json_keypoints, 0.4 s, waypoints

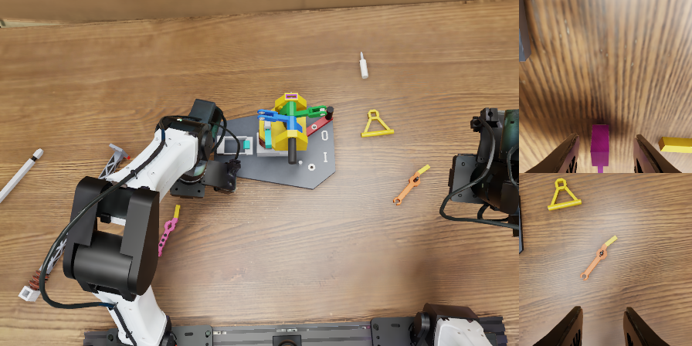R 247 -283 237, 44 -6 -89, -13 -99 0, 28. L 319 207 22, 1 27 -96, -100 5 1, 37. Camera 34 27 900, 33 2 -94, -4 -100 -4
{"right": {"points": [194.0, -276.1, 344.8, 250.3, -259.0, 237.5, 244.0, -306.4, 237.3]}, "left": {"points": [317.7, 174.8, 137.9, 290.3, 208.3, 22.4, 347.0, 205.3, 22.0]}}

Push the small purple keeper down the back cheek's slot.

{"right": {"points": [193.9, -276.1, 344.7, 250.2, -259.2, 237.4, 243.9, -306.3, 237.2]}, "left": {"points": [319.4, 176.7, 135.7, 292.2, 210.7, 20.3, 348.6, 207.0, 19.8]}}
